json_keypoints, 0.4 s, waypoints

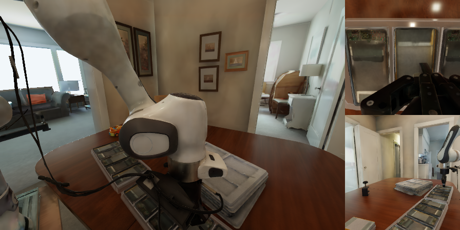R 386 -310 50, -2 -2 -100, -6 100 -2, 0. Camera 181 -494 438, 64 72 -29, 74 -67 -2
{"arm": {"points": [387.5, -307.5, 170.3, 386.3, -320.3, 50.6, 385.1, -300.3, 50.1]}}

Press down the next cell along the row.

{"arm": {"points": [399.4, -318.2, 144.7, 399.0, -329.5, 24.8, 397.6, -309.2, 24.6]}}
